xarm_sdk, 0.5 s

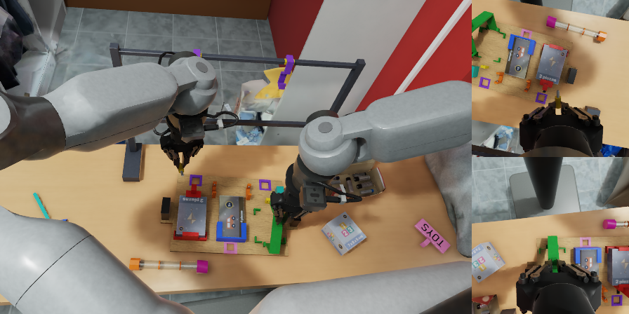R 301 -30 122, -4 1 -100, 17 99 0, 12. L 461 192 148, 2 2 -100, -11 99 2, 12. Camera 15 232 873, 53 -20 -83, -16 -98 14
right.set_servo_cartesian([301.2, -29.5, 121.6, 179.9, -2.1, 170.5])
right.set_gripper_position(115)
left.set_servo_cartesian([460.6, 191.9, 148.0, 178.7, 1.1, -173.8])
left.set_gripper_position(114)

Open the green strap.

right.set_servo_cartesian([276.7, -26.1, 123.8, 180.0, -2.6, 170.9])
right.set_gripper_position(78)
left.set_servo_cartesian([460.7, 192.0, 148.0, 178.7, 1.1, -173.8])
left.set_gripper_position(3)
